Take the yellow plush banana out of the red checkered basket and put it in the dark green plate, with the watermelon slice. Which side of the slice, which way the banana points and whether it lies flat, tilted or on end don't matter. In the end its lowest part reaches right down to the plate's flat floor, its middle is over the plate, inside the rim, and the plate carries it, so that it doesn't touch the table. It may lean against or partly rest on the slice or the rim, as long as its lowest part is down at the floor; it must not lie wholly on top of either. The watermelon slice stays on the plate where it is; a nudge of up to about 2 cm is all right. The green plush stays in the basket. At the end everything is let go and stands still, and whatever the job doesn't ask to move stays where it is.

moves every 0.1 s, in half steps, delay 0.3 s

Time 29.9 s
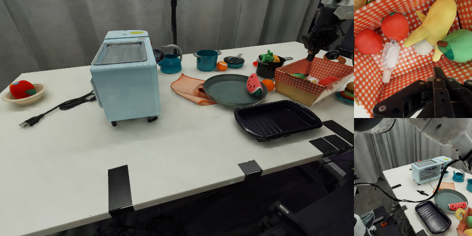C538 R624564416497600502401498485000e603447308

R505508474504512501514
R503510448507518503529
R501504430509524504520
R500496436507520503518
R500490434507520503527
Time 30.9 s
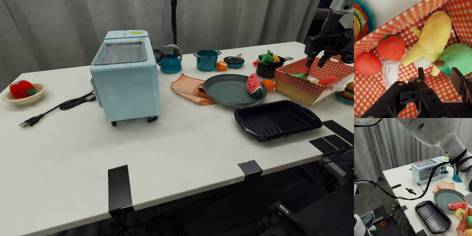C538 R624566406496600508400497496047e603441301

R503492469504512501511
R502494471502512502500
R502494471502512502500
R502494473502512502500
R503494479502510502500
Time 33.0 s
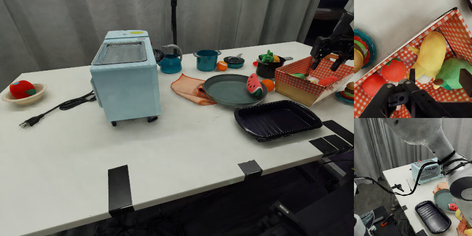C538 R624566395495599513401493509064e603436292

R495566515
R498558519500494502500
R498546521500494502500
R498544521500494502500
R501542524500494502500
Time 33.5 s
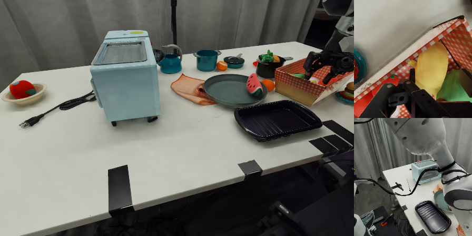C538 R622578395493599514401491511064e603439298

R501540524
R501540522
R500546520500494500500
R500550518
R502546518
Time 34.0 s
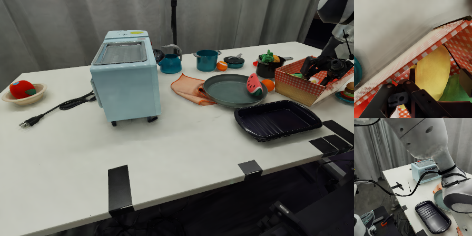C538 R621581395493599515401491511064e603441301

R502542518
R499540515498494502500
R497534515498494502500
R499526515498494502500
R499520515498494502500
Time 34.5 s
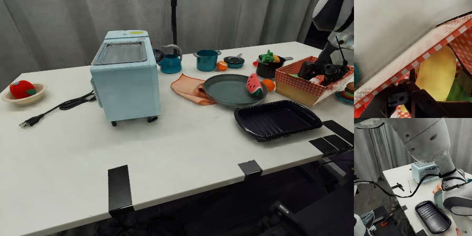C538 R621586396493599515401492510064e603443304

R499518515498494502500
R499516515498494502500
R499516515498494502500
R499514513
R500510510
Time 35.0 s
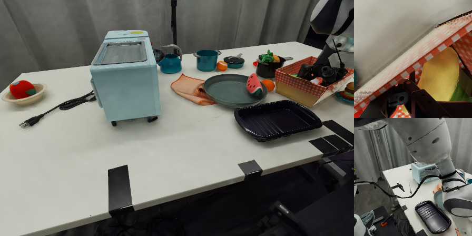C538 R621588396493599515401492510064e603445306

R499504506
hold
R498496498
R498494498
R499496496
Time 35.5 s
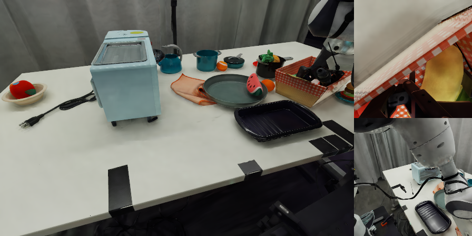C538 R621590398493599514401491508064e604447308

R499496496
R499496496
R499496496
R499496496
R499496496
R499496496
R499496496500502500460
R499496496500502500460
R499498496500502500460
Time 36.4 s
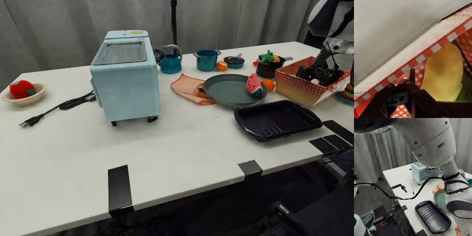C538 R621590399492599514401491508064e605447308

R501498496500500500460
R501500496500500500460
R501500496500500500460
R501500496500500500460
hold
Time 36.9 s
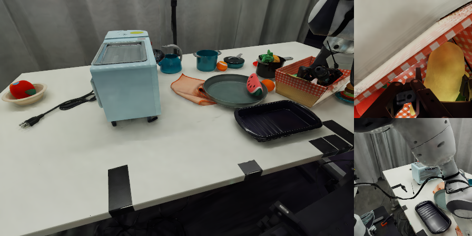C538 R621590399492599514401491508049e604446308

hold
hold
hold
hold
hold
